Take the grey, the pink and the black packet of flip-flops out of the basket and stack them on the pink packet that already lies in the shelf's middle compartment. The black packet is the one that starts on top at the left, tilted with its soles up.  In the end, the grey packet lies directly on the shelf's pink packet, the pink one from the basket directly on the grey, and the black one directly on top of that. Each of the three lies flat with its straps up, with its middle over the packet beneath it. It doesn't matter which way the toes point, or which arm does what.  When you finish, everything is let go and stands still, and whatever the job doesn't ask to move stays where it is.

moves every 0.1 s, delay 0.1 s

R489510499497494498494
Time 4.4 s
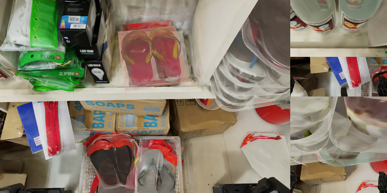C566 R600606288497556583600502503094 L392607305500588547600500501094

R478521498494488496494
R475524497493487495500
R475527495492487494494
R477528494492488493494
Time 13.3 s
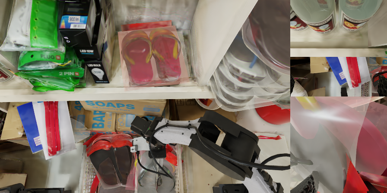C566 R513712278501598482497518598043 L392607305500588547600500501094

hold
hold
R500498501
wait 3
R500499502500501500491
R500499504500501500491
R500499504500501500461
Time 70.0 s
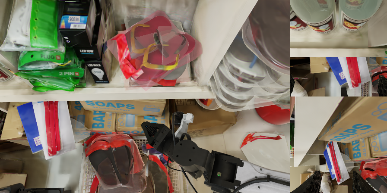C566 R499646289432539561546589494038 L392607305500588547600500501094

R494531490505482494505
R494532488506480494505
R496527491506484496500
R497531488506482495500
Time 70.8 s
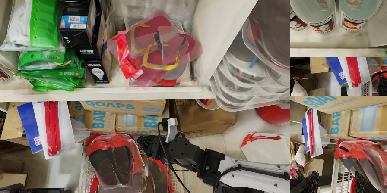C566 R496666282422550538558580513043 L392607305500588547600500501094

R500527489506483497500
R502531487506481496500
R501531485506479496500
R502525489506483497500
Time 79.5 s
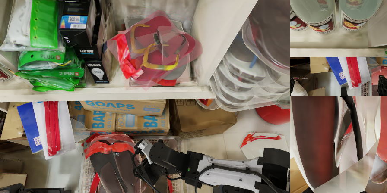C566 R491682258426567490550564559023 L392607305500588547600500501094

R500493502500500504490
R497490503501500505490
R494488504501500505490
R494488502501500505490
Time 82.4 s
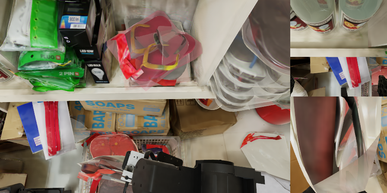C566 R502630255461590517527494596023 L392607305500588547600500501094

R538454515529489487490
R536453516530490489490
R534452517531491491490
R533450517531491493490
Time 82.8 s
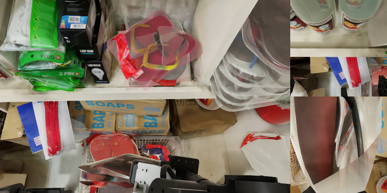C566 R508614256458585532515472595023 L392607305500588547600500501094

R531449519531491495490
R529447521531492497490
R526447521531493499490
R524447522531494500490
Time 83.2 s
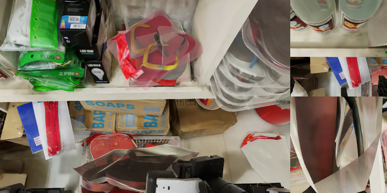C566 R513597259449573545506451587023 L392607305500588547600500501094

R522447523531495502490
R519448528531496503490
R514446531532498505490
R510454540532501505490
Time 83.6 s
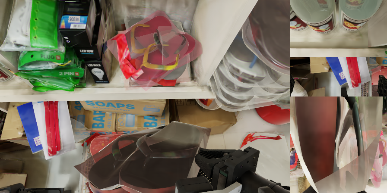C566 R519583263439557555501431572023 L392607305500588547600500501094

R507463548532504504490
R503478540525506501490
R498487540522506499490
R494493542521507499490
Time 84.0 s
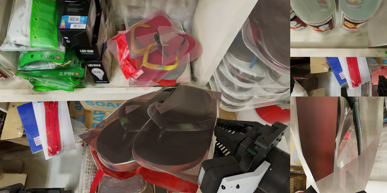C566 R522575275438540567504416554023 L392607305500588547600500501094

R496498546520508499490
R496500545518509499490
R494499543517507501490
R494501544517508501490
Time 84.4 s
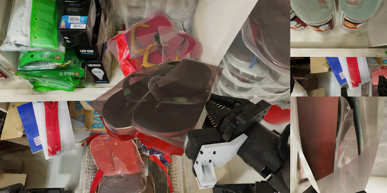C566 R523579289446531578504408539023 L392607305500588547600500501094

R495498531513506502490
R495498530512506502490
R495499533511508502490
R497507542511510500490
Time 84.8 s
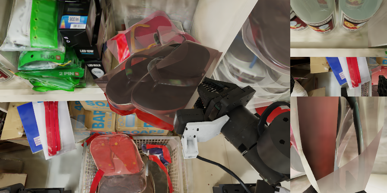C566 R523582299451522584504404528023 L392607305500588547600500501094

R496508534509509499490
R491512534508509498490
R489513536508510498490
R490517544508513498490
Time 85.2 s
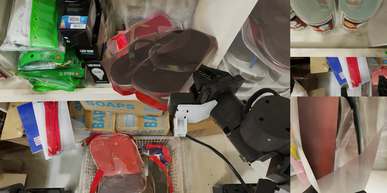C566 R522586309458517589503402520023 L392607305500588547600500501094

R494514536506512499490
R495515535506512499490
R496513536507513499490
R496517543508516499490
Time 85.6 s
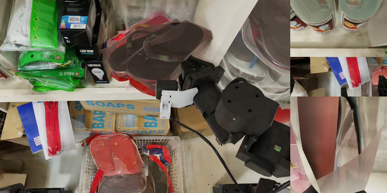C566 R520591319465513593501401515023 L392607305500588547600500501094

R497527543506514498490
R500530537504511499490
R502526529503508500490
R501514520503506502490
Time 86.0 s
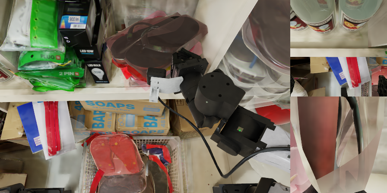C566 R519600330474512596498401511023 L392607305500588547600500501094

R499513513503505503490
R498516510502504503490
R498522510500503501490
R498523510499503500490
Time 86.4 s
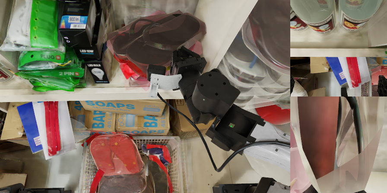C566 R519602332475508596500400509023 L392607305500588547600500501094

R499521509499503500490
R498519507500503501490
R498520506
R498522507499503500490
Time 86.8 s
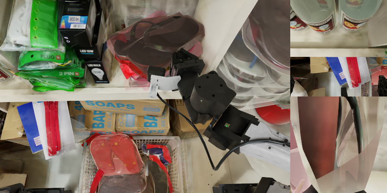C566 R520604332475507597501400508023 L392607305500588547600500501094

R498523507498503499490
R498522507498503499490
R498521506497503498490
R499520506497503498490
